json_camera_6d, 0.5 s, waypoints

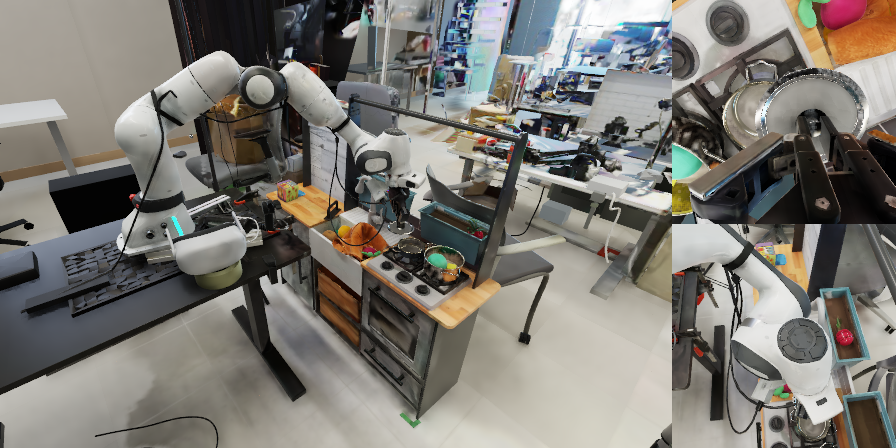R 234 -2 1246, 15 82 55, -19 -52 83, 16. Camera 890, 0 -85 -52
{"arm": {"position": [0.234, -0.002, 1.246], "rotation": [-0.972, 0.224, -0.077, -0.186, -0.519, 0.834], "gripper": 0.016}}

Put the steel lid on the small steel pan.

{"arm": {"position": [0.239, 0.008, 1.250], "rotation": [-0.973, 0.217, -0.081, -0.183, -0.510, 0.841], "gripper": 0.000}}
